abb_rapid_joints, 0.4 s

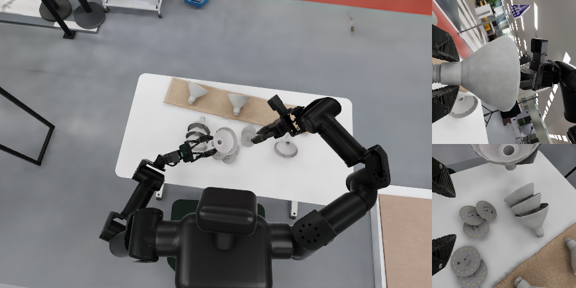R joints -79 -58 74 -100 -84 68 27, 429 -147 202, -2 60 -80, 72 -54 -43, 54. L joints 3 33 -18 -103 14 -21 -44, 396 22 211, 33 -94 1, -89 -32 -34, 33. Camera 13 33 1354, 31 -1 -95, 2 -100 1
T_ROB_R: MoveAbsJ [-79.5,-57.7,74.0,-99.9,-83.5,68.1,26.7], vmax, fine, tool0;
T_ROB_R: g_MoveTo 54.3;
T_ROB_L: MoveAbsJ [3.2,32.9,-18.4,-103.4,13.8,-20.8,-44.5], vmax, fine, tool0;
T_ROB_L: g_MoveTo 32.8;

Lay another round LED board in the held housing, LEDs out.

T_ROB_R: MoveAbsJ [-83.4,-43.1,80.8,-96.2,-73.9,78.1,16.3], vmax, fine, tool0;
T_ROB_R: g_MoveTo 78.6;
T_ROB_L: MoveAbsJ [7.5,33.0,-14.6,-100.5,25.8,-21.3,-46.2], vmax, fine, tool0;
T_ROB_L: g_MoveTo 0.0;
